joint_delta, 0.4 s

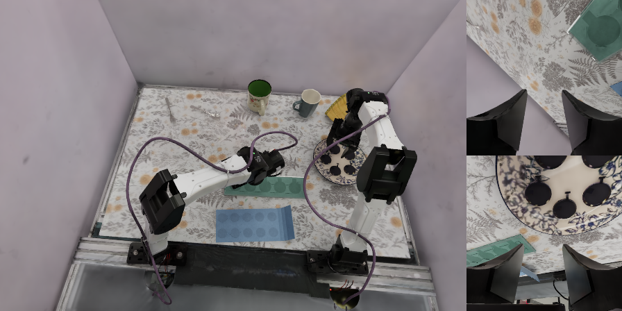R joints -5 122 109 -78 0 20, 376 -322 111, 0 -1 -100, -42 -91 1, 51. L joints -58 109 91 -68 -36 5, 267 79 141, 53 28 -80, -70 -39 -59, 48. Camera -100 44 937, 47 2 -88, 4 -100 0

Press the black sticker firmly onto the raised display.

R499474511474497499499 L500500500500500500501
